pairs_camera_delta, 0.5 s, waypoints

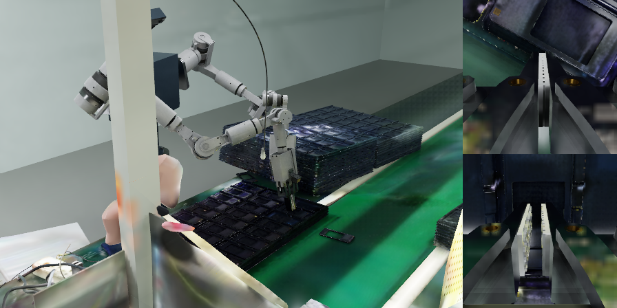R 206 180 1838, 16 96 21, -63 26 -73, 7. L 185 125 1982, -4 100 3, -99 -5 15, 0. Camera 849, 0 -94 -34

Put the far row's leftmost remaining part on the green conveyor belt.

R: position x=+2 y=+4 z=+1 rotation rx=+0.0 ry=+0.3 rz=-0.3 grip=+4 | L: rotation rx=+0.1 ry=+0.1 rz=+0.0
